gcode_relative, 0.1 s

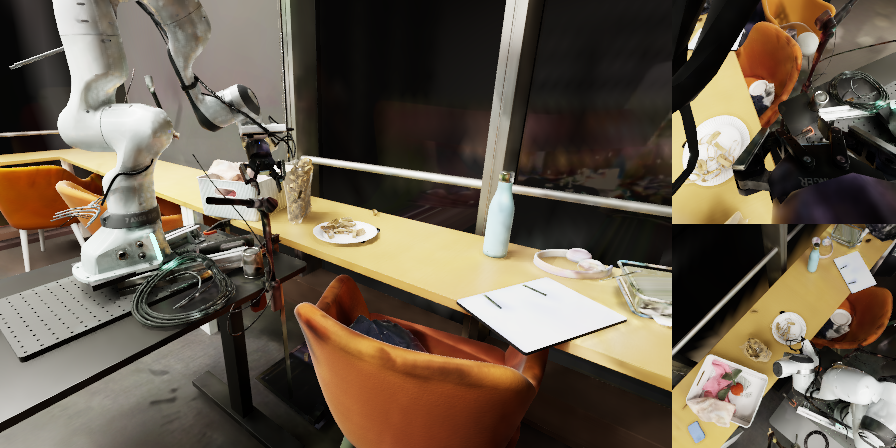R 338 -121 200, -26 -62 -74, -92 38 0, 62. Camera -306 -961 466, 70 62 -34, 66 -75 -1

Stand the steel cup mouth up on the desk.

G91 G1 X-18.5 Y-13.4 Z-10.3 A-0.6 B0.9 C-2.1 S67.5
